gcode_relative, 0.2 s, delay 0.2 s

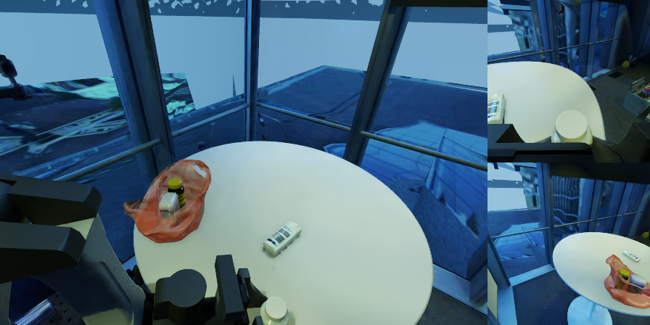R 368 -264 56, 80 -57 -17, -58 -81 0, 52. Camera 151 -358 553, 65 54 -54, 65 -76 4

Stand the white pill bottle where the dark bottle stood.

G91 G1 X0.0 Y0.0 Z0.0 A0.0 B0.0 C0.0 S10.7
